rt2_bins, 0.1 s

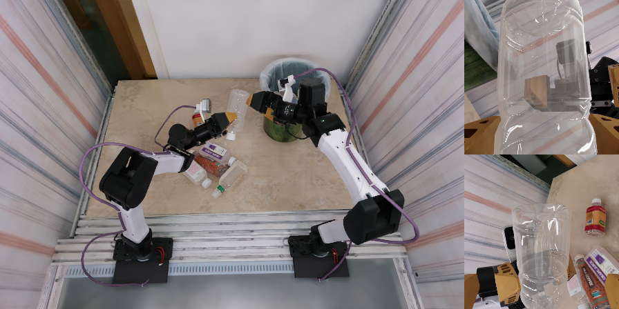R 364 -88 334, 49 80 -34, 27 -51 -81, 92. L 355 -18 286, 30 -91 27, -45 11 88, 60. Camera -161 -1 969, 49 -1 -87, -2 -100 0

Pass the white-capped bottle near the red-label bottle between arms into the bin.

0 133 138 127 129 127 129 0 128 128 128 128 128 128 201
